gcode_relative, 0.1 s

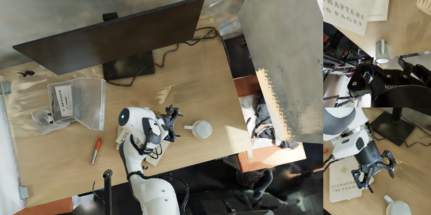R 632 91 161, -15 -63 -76, 97 -25 2, 88. Camera 617 168 1408, 9 0 -100, -11 -99 -1

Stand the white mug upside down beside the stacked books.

G91 G1 X-0.1 Y-0.1 Z-0.3 A0.0 B0.0 C0.0 S87.6
